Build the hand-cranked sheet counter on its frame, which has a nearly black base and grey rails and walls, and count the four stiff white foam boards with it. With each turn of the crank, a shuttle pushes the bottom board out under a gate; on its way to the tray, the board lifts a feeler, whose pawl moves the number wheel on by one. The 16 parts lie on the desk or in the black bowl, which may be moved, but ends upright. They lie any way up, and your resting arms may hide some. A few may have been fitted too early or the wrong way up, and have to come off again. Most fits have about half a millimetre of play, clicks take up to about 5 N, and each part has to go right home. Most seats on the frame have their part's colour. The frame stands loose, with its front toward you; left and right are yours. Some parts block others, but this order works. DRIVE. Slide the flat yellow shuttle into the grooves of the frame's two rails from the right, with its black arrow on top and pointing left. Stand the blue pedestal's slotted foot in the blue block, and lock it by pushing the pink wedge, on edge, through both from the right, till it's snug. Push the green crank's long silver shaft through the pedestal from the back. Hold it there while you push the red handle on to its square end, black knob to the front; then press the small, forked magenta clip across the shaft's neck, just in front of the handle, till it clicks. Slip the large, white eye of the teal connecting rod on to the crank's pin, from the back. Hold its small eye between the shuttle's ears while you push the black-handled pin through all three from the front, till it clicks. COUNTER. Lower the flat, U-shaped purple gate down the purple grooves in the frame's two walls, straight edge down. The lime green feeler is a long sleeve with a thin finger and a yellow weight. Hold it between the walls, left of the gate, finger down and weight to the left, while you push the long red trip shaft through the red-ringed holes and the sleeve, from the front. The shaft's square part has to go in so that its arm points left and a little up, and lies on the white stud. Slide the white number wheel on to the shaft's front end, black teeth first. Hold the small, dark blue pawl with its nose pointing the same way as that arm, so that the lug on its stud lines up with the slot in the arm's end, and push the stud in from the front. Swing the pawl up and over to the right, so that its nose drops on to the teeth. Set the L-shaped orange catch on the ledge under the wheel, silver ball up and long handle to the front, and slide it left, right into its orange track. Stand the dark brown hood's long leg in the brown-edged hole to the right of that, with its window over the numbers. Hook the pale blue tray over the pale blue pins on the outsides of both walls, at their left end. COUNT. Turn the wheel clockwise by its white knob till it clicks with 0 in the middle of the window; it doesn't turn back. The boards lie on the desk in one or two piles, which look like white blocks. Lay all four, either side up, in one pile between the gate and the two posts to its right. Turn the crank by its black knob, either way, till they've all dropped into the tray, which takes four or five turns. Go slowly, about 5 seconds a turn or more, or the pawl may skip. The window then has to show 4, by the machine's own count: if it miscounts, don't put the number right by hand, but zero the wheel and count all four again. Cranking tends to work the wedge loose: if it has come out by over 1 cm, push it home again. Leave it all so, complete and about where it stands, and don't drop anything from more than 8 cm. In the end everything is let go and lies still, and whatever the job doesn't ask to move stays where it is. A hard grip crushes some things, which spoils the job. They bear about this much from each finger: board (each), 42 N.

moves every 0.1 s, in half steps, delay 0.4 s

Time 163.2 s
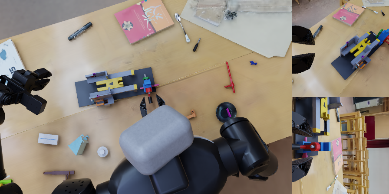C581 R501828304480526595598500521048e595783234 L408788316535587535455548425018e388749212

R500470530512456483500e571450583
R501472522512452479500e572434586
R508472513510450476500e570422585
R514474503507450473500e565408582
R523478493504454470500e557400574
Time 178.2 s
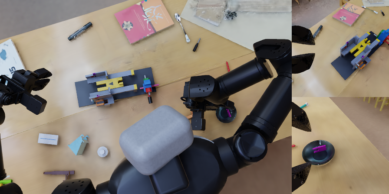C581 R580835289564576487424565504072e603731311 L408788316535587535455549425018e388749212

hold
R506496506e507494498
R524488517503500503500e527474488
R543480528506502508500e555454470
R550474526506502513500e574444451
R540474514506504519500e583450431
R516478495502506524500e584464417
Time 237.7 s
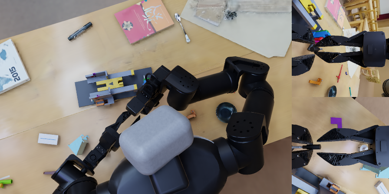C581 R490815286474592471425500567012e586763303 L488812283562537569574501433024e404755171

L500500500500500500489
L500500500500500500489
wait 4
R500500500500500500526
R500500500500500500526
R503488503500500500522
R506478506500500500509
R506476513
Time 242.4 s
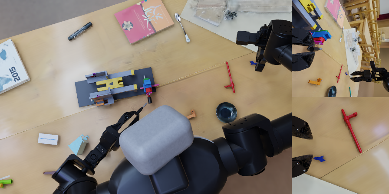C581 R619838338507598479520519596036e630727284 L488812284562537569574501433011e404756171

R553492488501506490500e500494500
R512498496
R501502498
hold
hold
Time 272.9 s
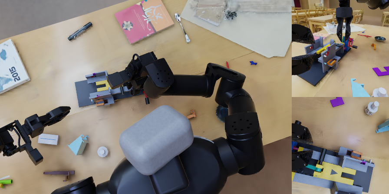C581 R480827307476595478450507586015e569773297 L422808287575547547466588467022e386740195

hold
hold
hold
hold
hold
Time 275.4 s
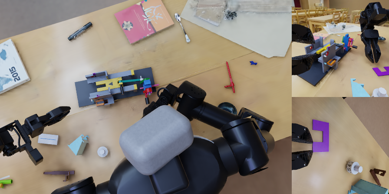C581 R489845264456572446422500563015e593784259 L422808287575547547466588467022e386740195

R497506497500500500531
R494510494500500500531
R492510491500500500524
R492508491500500500509
R496506494
R496506494
R494508494
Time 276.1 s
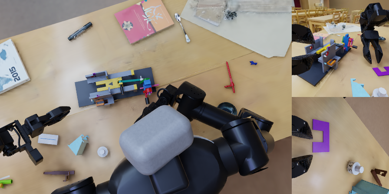C581 R489846263456572446422500563040e593784259 L422808287575547547466588467022e386740195

R494506494
R494506494
R494506494
R494506494
R495504496
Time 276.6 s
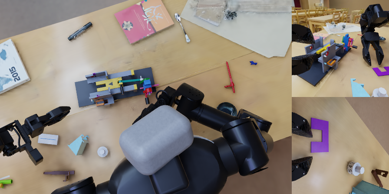C581 R488848262456572446422500563045e592785259 L422808287575547547466588467022e386740195

R495506496
R493506496
R494506494
R495504496
R498506499
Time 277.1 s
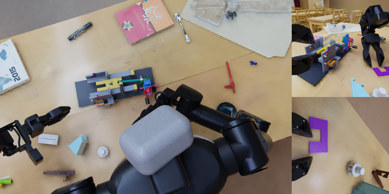C581 R487850261456572446422500563045e591785258 L422808287575547547466588467022e386740195

R498508499
R498504499
R498504499500500500460
R500504500501500498460
R501504503503502499464
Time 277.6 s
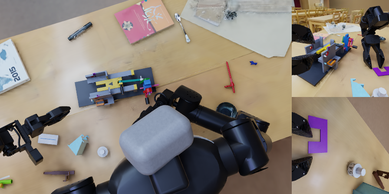C581 R487851260456572446422500563045e591786258 L422808287575547547466588467022e386740195

R501506504503502499473
R503506503501500498473
R503506503501500498473
R503506503
R503506503
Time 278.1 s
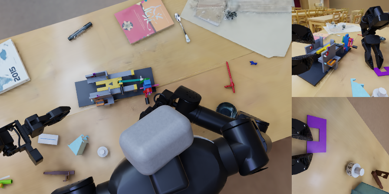C581 R486851260456572446422499563028e590786258 L422808287575547547466588467022e386740195

R503506503
R503506503
R503506503
R503506503
R503506503
R503506503
R503506503
R503506503
R503506503
R503506503
R503506503
R498500506504498501490e499500504
R485482518510490508490e494500519
R467458533521480518490e488498540
R451430544531468526490e482494559
R444408546538458532490e476490576
R444394546545448535490e472482588
R453390543553442535490e471472596
R464388536560436535490e471460602
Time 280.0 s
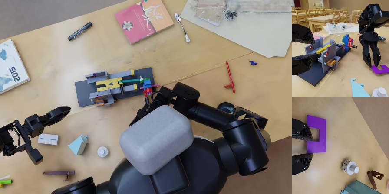C581 R483847263456573448418490556028e589785261 L422808287575547547466588467022e386740195

R481396531563432532490e473448605
R495404528565430526490e471438602
R510416531567430521490e473430597
R520428534568430517490e476422589
R529442539566434512490e480418578
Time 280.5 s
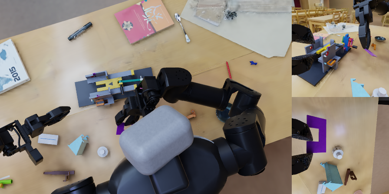C581 R471819273455580460415448491028e582778286 L422808287575547547466588467022e386740195

R534450543561440508490e484418566
R535458546556448504490e488422555
R532464547551454500490e491428544
R528470541542462500490e493440533
R522478533530474498490e497454522
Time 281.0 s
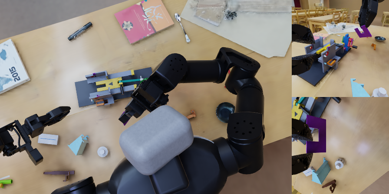C581 R476800281460590484454464419028e576760308 L422808287575547547466588467022e386740195

R514486520518486498490e498472512
R504494508506494500490e501488504
hold
hold
hold
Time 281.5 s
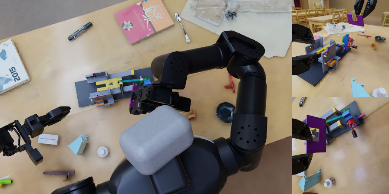C581 R483793290462592504485498401028e574746317 L422808287575547547466588467022e386740195

hold
L500500506e500502500
L500500519502496501500e501506503
L502498537506492502500e504510501
L503496554506488502500e505516504
L503496566504484501500e506520508
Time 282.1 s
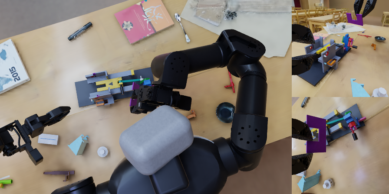C581 R483793291462592505487499401028e574744318 L422808287575547547466588467022e386740195

L502492581504480501500e508524513
L502490587503478499500e509528516
L502488592499476496500e510530520
L502488592494474494500e512532525
L506490589488474492500e514534528
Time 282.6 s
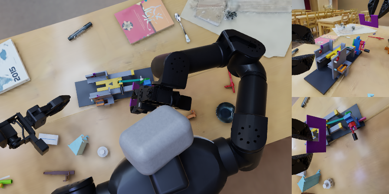C581 R483793291462592505487499401028e574744318 L422807301568546557468588466022e387744197

L511492580481474487500e515534530
L520496570477476481500e516532535
L536500557472480478500e517532537
L552504541464486475500e518530540
L568502523461494472500e519528544
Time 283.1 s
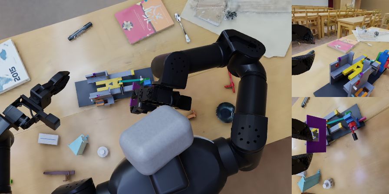C581 R483793291462592505487499401028e574744318 L421805324555548568482587453022e390752202

L584500508457500471500e520526545
L598496491455506470500e520524545
L610486476456514468500e520520547
L611478460456520468500e520516545
L608470450457524471500e519512543
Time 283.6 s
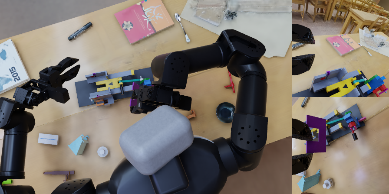C581 R483793291462592505487499401028e574744318 L433807334558557558508567426022e395760212

L602460442460526474500e517510542
L593454439464528475500e517508537
L580452439469528479500e516506535
L563456446474526483500e513504530
L548460453480522485500e511502523
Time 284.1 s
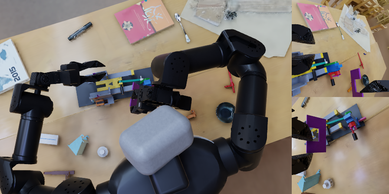C581 R483793291462592505487499401028e574744318 L460802324580555522508527404022e400764223

L533470465484516490500e509502518
L520482479491510495500e505500510
L509492492e502500505
hold
hold
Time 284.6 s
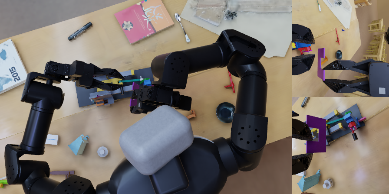C581 R483793291462592505487499401028e574744318 L476792310590543492489503401022e403766230

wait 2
L509504499499498497521
L518508498498498493521
L521508494498500493515
L516508495499500497506
L516506497
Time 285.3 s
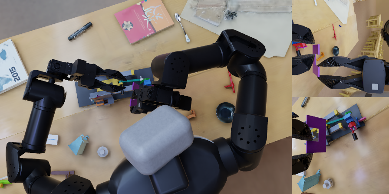C581 R483793291462592505487499401028e574744318 L479789308591540487485500401025e404766232

L516506497e496494501
L511506498e494492500
L506506496
L509504499
L507504498
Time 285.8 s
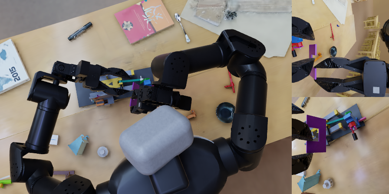C581 R483793291462592505487499401028e574744318 L483791307592537487486499401042e405767231

L503502499502500501460
L500502500502500501460
L500502500500500500467
L498502499500500500472
L498502499500500500472
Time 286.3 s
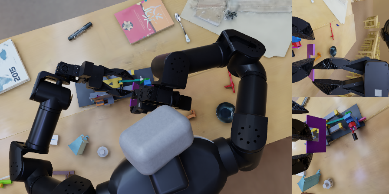C581 R483793291462592505487499401028e574744318 L485792307592537487486500401037e405767232

L500502500500500500472
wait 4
R500500500500500500526
R500500500500500500526
R504490499500500500523
R510478501500500500511
R509476505
R504488508
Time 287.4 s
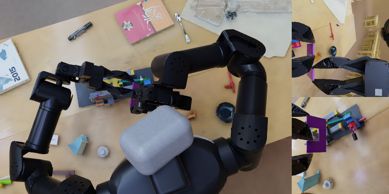C581 R483793291462592504487499401037e574744318 L485792307592537487486500401029e405767232

R502496507
R500500506
R500500506
R501500504
R501500504
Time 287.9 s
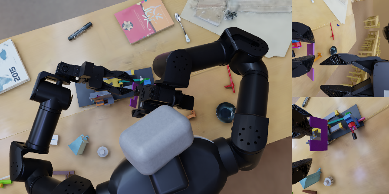C581 R485789290462592503488498401054e575742319 L485792307592537487486500401029e405767231

R501500504
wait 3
L468510519501492509490e491490497
L410524552504478525490e473474493
L388526561505474527490e467468493
L433508534504486514490e480480495
L482502509
hold
hold
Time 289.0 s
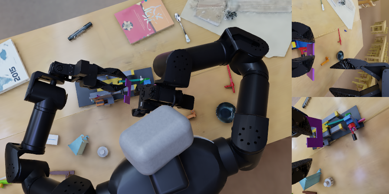C581 R485789291462592504487499401054e575742319 L476795313589546495494500400029e403765231

hold
L448528516500486517490e484486486
L348570541505462546490e459462460
L314570542508458551490e453456452
L397530517504478527490e475474474
L478506501500496506490
hold
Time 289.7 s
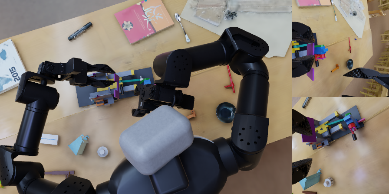C581 R485789291462592504487499401054e575742319 L462801318581558506506502400029e399761229

hold
hold
L498502499
L498506499
L498510499
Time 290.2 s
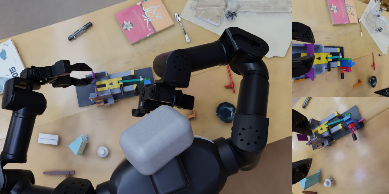C581 R485789291462592504487499401054e575742319 L444807322569570518519507402029e394756224

L501512498
L503512497
L503512497
L503508497
L502508494
L501508498494500498490
L500508500490500499490
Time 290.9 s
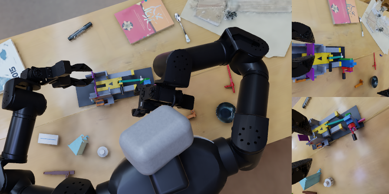C581 R485789291462592504487499401054e575742319 L444809322568571519519507402029e394757224

L501508504490500499490
L501508504490500499490
L499510502494500498490
L499508502
L500516500
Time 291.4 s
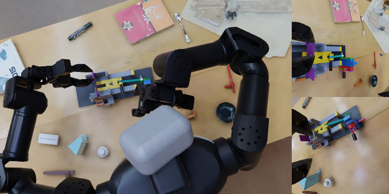C581 R485789291462592504487499401054e575742319 L444811322569571515519503402029e395757225

L500524500
L500524500
L500520500
L500518500
L500520500
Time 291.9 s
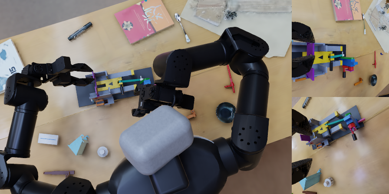C581 R485789291462592504487499401054e575742319 L444813322570571513519500402029e396758228

L500518500
L500514500
L500510500
L500508500
L500508500
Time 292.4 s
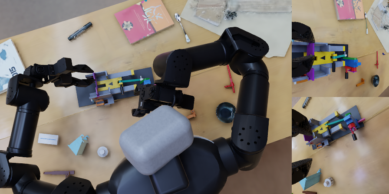C581 R485789291462592504487499401054e575742319 L444817322570571513519499402029e397759228

L500508500
L500506500
hold
hold
hold
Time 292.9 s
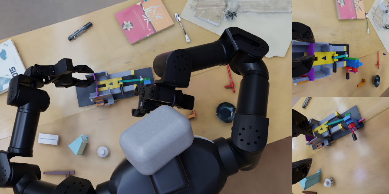C581 R485789291462592504487499401054e575742319 L444819322570571513519499402029e398760228

hold
L500500500500500500525
L500498500500500500525
L490488499500500500522
L478476497500500500510
L480480497
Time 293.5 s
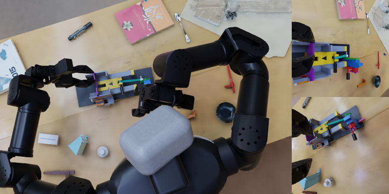C581 R485789291462592504487499401054e575742319 L444819322570571513519499402029e398760228

L491488501
L500496500
hold
L498496499
L498496499
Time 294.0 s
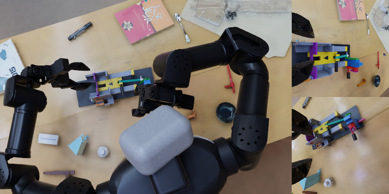C581 R485789291462592504487499401054e575742319 L441817322569571513519499402052e397759227

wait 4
L459514478487494506500e493494489
L374536423464480519500e477480462
L313540379449466527500e464466439
L348520393457468521500e469468447
L434504452482486509500e487484476
L491502490
L503504499
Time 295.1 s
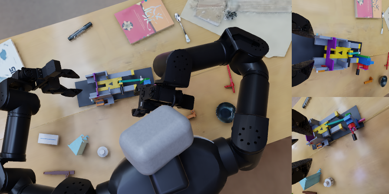C581 R485789291462592504487499401054e575742319 L425821311562578506529484406052e394756224

L503504499
L503504497
L503504499
hold
hold
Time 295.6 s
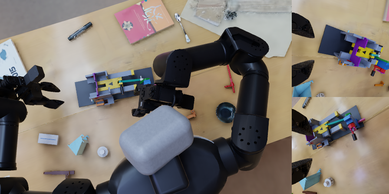C581 R485789291462592504487499401054e575742319 L411822302557582501539474412052e391753218

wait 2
L488508492497496503500e499500496
L457532466486486510500e498500489
L414560430470470519500e497500478
L374578391459458526500e496498467
L353580355453450532500e495496458
L339570322448442539500e495494454
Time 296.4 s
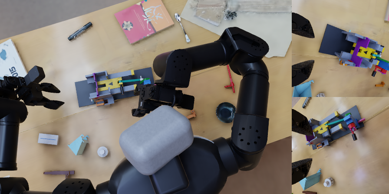C581 R485789291462592504487499401054e575742319 L411823301556583501540474412052e391753218

L339548303446440545500e495490454
L346524295448442546500e494488456
L364500299455446546500e495486460
L384480314459450545500e496484463
L407468346467460540500e497486472
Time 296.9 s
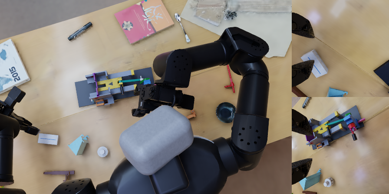C581 R485789291462592504487499401054e575742319 L374842266532593483581464454052e390752209

L433468386476472532500e497488478
L461478429485482518500e498492489
L484490471494492506500e499496496
L494496492
hold
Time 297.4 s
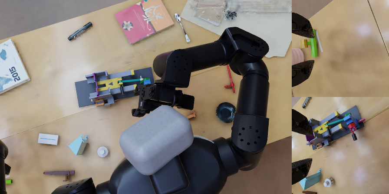C581 R485789291462592504487499401054e575742319 L344840220507590458600494503052e389749200

hold
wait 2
L502508494500500500487
L505516487500502500487
L508516488500500500490
L509516492
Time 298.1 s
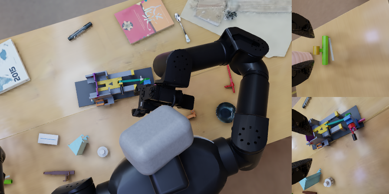C581 R485789291462592504487499401054e575742319 L341838214505589454600499509052e389749199

L506516494
L507516492
L507516492
L506512494
L506512496e497496501
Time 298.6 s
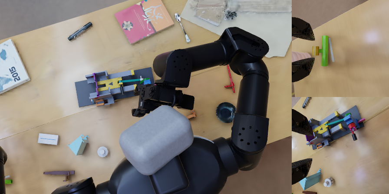C581 R485789291462592504487499401054e575742319 L341841212504589454600500509041e389750198

L504514495e499498504
L499504496498502499460
L501502498498500499460
L500502500500500500470
L501502503500500500477
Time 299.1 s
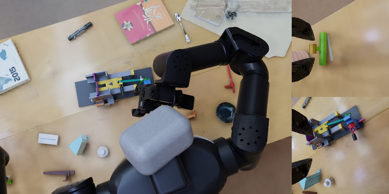C581 R485789291462592504487499401054e575742319 L342844211505589454600500509040e390751198

L502502501501500498477
L502502501501502498477
hold
hold
hold
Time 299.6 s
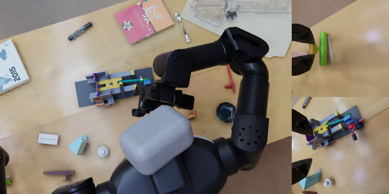C581 R485789291462592504487499401054e575742319 L342844210504588453600500509024e390750198

hold
L507496523506504496490e497496501
L525484587518516483490e492484506
L553458660536532470490e483470511
L578422704545548461490e479458512
L596384706546560459490e477450511
L610360679543566462490e480446510
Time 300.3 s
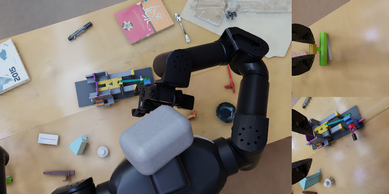C581 R485789291462592504487499401054e575742319 L344844214507590456600495505024e389749198

L608358634536564470490e484450505
L589380586526552479490e489460502
L555424544514534490490e493474502
L518468515505514498490e497488501
L503492503
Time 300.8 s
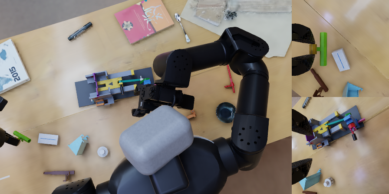C581 R485789291462592504487499401054e575742319 L369820260528594482581467452024e385739200

hold
hold
hold
L515514518505506498490e502514507
L563546568520524492490e512548527
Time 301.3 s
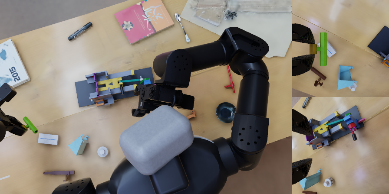C581 R485789291462592504487499401054e575742319 L379807268531594484567466434024e384735201

L634574628536544483490e526586553
L701574666548556476490e542606574
L736546674556556473490e554602582
L726512647551548473490e555582574
L656492594534530482490e539550552
L565492537513512492490e517520525
